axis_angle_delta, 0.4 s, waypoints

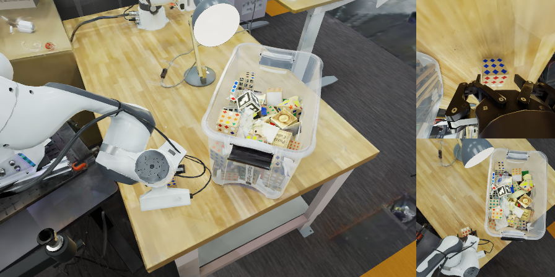R 315 -363 43, 27 42 -87, -83 56 2, 88. Camera 93 -826 831, 42 46 -78, 74 -68 0

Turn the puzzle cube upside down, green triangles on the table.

position: 0.8 -0.8 -1.7; rotation: -0.26 -0.95 -0.18 0.8; gripper: 8.4
